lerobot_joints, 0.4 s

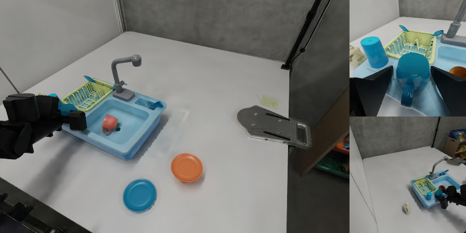R joints 19 133 52 56 0 0, 489 163 118, 86 28 -42, 31 -95 0, 69. Camera 206 -359 576, 65 28 -71, 40 -91 1
{"j1.pos": 18.6, "j2.pos": 132.7, "j3.pos": 51.9, "j4.pos": 55.7, "j5.pos": 0.3, "j6.pos": 0.2, "grip.pos": 80}

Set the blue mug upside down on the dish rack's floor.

{"j1.pos": 18.4, "j2.pos": 123.9, "j3.pos": 62.4, "j4.pos": 19.4, "j5.pos": 0.2, "j6.pos": 0.3, "grip.pos": 80}
